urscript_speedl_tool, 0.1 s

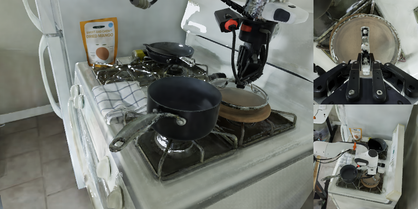R 242 244 531, -2 100 2, 15 -2 99, 16. Camera 349, 2 52 85, 100 -4 0

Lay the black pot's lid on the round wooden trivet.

speedl(in_tool([0.001, -0.003, 0.031, 0.00, 0.00, 0.00]), a=5)
rq_move(254)
